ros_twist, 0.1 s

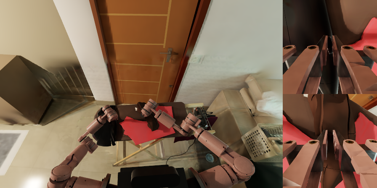R 520 -29 114, 46 -8 -88, 34 -91 26, 10. L 525 256 54, 26 -1 -97, -5 -100 -1, 8. Camera -58 46 1129, 62 -4 -78, -7 -100 -1

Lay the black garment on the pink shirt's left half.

right_twist: {linear: {x: 0.008, y: 0.012, z: 0.033}, angular: {x: 0.06, y: -0.02, z: 0.01}}
right_gripper: {position: 0.000}
left_twist: {linear: {x: 0.012, y: 0.003, z: 0.024}, angular: {x: 0.00, y: 0.00, z: 0.00}}
left_gripper: {position: 0.000}
